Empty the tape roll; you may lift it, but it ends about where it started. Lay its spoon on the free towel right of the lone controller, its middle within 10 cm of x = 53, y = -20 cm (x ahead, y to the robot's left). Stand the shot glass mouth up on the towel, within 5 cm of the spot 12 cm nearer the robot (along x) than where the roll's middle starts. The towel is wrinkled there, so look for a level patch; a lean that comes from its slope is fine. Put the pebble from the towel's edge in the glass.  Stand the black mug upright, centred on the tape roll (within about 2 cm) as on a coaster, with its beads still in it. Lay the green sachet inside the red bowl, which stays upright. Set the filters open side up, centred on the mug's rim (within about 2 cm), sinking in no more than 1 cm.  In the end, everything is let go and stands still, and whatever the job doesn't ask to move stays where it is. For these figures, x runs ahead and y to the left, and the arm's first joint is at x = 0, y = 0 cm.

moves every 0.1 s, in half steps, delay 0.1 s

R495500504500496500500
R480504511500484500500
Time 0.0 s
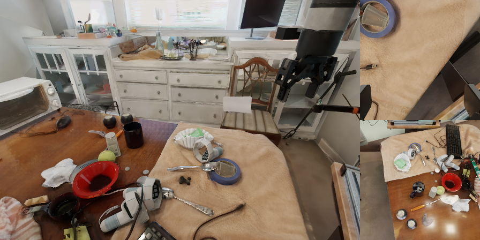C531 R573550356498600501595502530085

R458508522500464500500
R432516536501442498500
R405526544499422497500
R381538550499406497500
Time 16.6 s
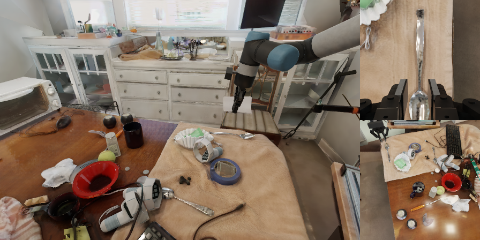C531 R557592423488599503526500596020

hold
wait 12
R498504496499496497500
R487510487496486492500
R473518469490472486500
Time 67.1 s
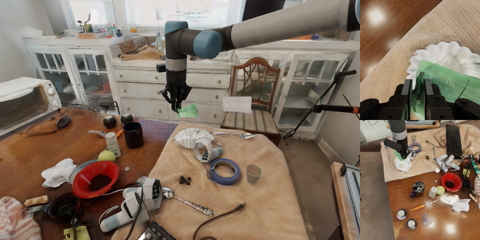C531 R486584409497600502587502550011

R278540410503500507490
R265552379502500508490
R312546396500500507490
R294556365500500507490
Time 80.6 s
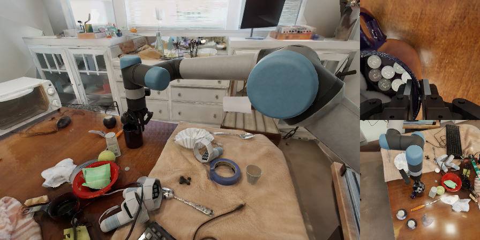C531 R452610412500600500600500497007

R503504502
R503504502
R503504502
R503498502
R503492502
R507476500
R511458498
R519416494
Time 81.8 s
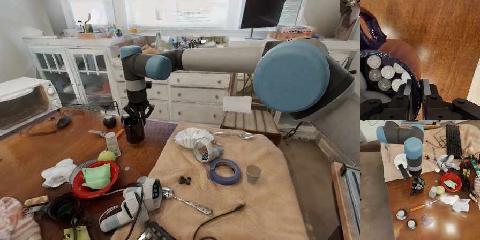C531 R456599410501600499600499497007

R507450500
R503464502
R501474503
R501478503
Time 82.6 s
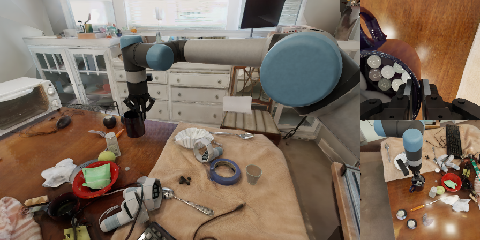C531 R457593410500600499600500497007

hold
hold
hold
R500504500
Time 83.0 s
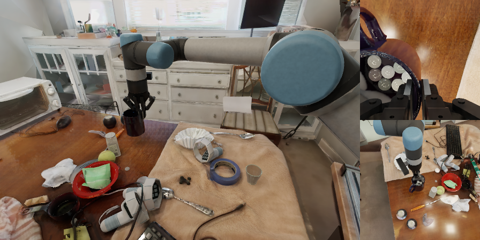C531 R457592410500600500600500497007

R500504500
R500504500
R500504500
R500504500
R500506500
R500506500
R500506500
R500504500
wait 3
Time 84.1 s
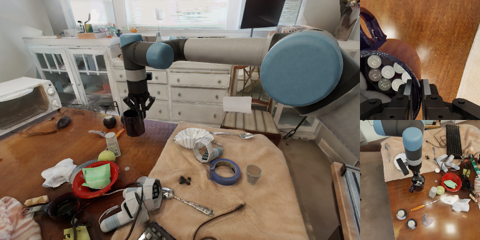C531 R456593410500600499600500497007

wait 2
R504498498500502500493
R512490496500504500493
R527480492500508500493
R546464483502512501493
R566448475502516501493
R589438466502520501493
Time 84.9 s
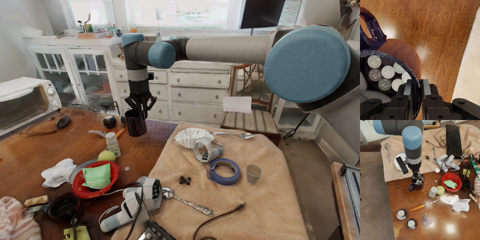C531 R460591409500600499600500494007

R611430455502524501493
R632428442502528501493
R652430427502530501493
R671436413500532500493
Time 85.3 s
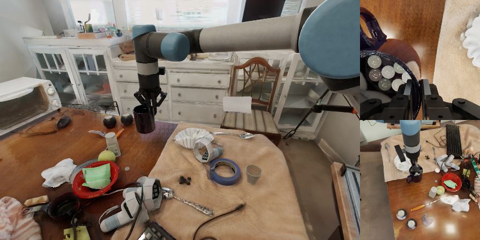C531 R473584404500600500599500484007

R686444402500534500493
R698456388500534500493
R706470379502536501493
R710486370502536501493
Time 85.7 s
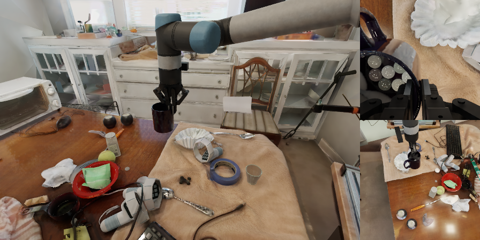C531 R495577392501600499595499470007

R711502365502536501493
R704516363502534501493
R695528367502532501493
R680536374502528501493
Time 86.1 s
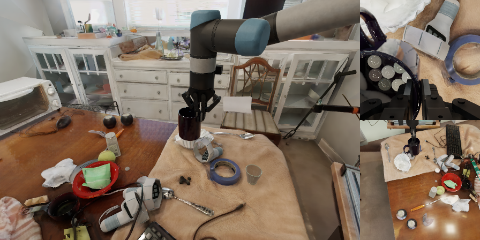C531 R520578376500600500590500457007

R661540385500526500493
R639540399500522500493
R612538417500518500493
R581528439500514500493
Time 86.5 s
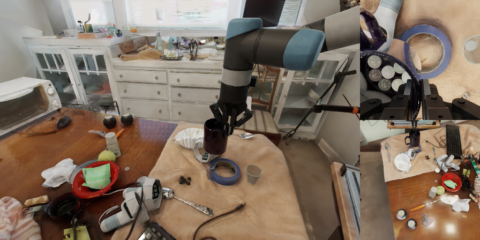C531 R539583363501600500585499448007

R551520460502508501493
R530510477
R516506487
R509502494
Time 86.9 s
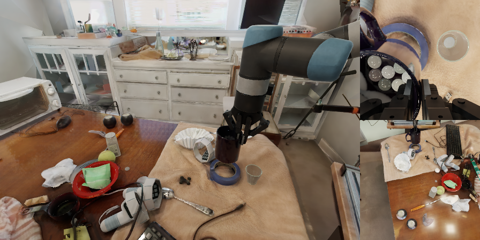C531 R545585358500600500583500445007

R505500496
R502500497
hold
hold
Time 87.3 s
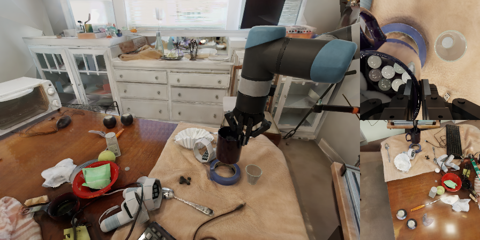C531 R545585358500600500583500445007

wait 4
R498506499
R498514499
R498522499
R498528499
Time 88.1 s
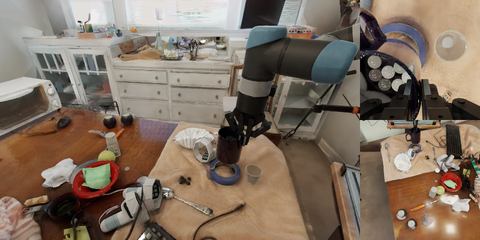C531 R545586358500600501583501445007

R498532499
R498534499
R498534499
R498534499
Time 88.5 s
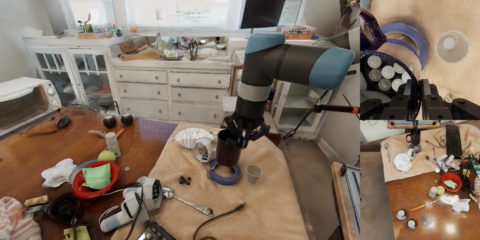C531 R545588358500600501583501445007

R499534497
R499534497
R499534497
R498536499
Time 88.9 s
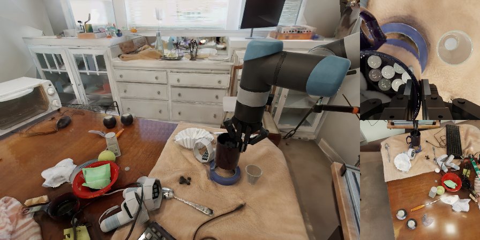C531 R545593358500600501583501445007

R498536499
R498536499
R499536497
R499536497
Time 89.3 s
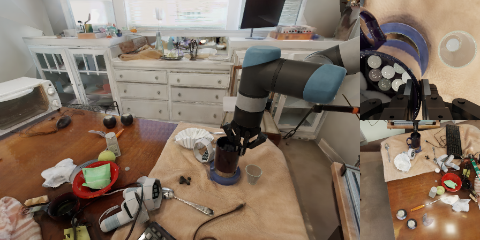C531 R545596358500600501583501445007

R499534497
R501534498
R501530498
R501526498
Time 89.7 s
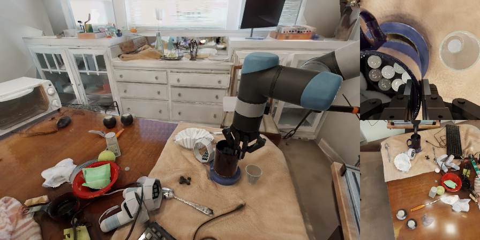C531 R545600358500600501583501445007

R500520500
R500516500
R500512500
R500510500
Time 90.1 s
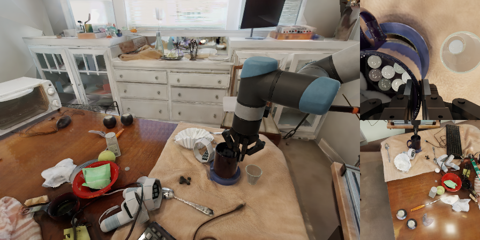C531 R545602358500600501583501445007

R501510498
R501508498
R501508498
R501508498
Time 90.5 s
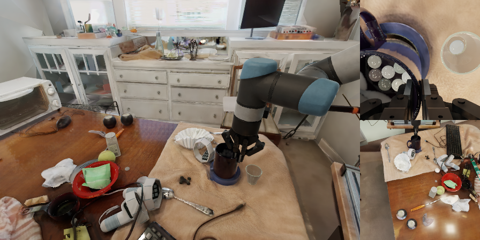C531 R544602358500600501583501445007

R501508498
R501508498
R500500500
hold
R501498498
hold
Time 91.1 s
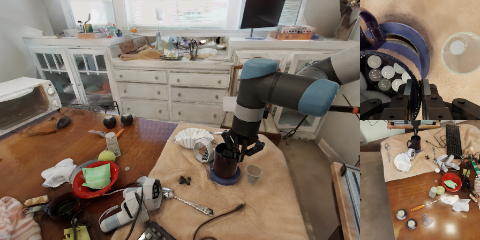C531 R544603358500600501583501445007

R501498498500500500521
R500500500500500500521
R500500500500500500521
R500500500500500500521
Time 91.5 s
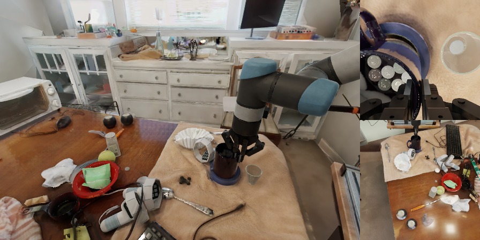C531 R544602358500600501583501445012

R500500500500500500516
hold
hold
hold
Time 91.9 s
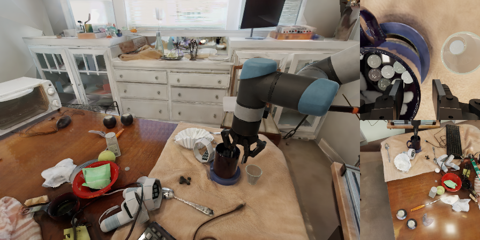C531 R544602358500600501583501445028

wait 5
R500488500
R500476500
R500430500500500500506
R500388500500500500506
R500390500502500501506
R500406500502500501506
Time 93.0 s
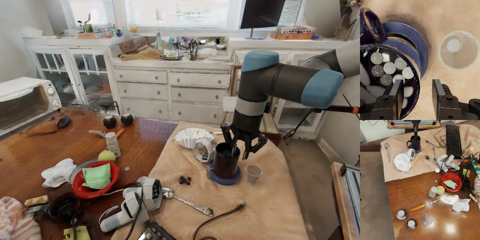C531 R545596358500600501583500445029

R500436500
R499462502
R499480502
R499488502
